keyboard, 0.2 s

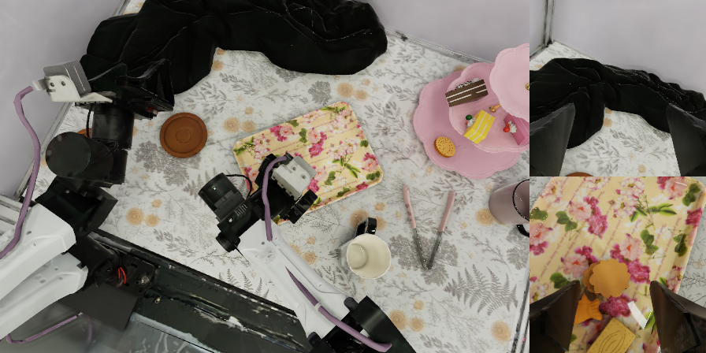R 65 696 140, 65 42 64, 71 -3 -70, 66. L -205 507 293, 11 -10 99, 91 -39 -14, 86. Camera 765, 0 98 21, 100 0 0

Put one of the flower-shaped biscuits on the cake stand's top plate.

R> d4 f8 w3
